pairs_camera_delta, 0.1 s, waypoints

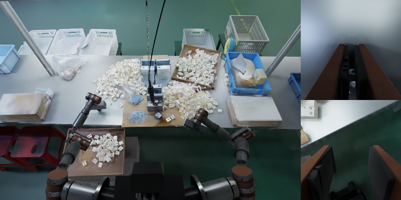R 328 211 1336, 19 27 94, 88 38 -28, 31. L -434 82 1533, 2 38 93, 100 -7 1, 6. Camera 1311, -2 -56 -83

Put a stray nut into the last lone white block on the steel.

R: position x=+0 y=+0 z=+0 rotation rx=-0.1 ry=+0.0 rz=+0.5 grip=-1 | L: position x=+0 y=-3 z=-4 rotation rx=-0.4 ry=-0.3 rz=-0.5 grip=-2
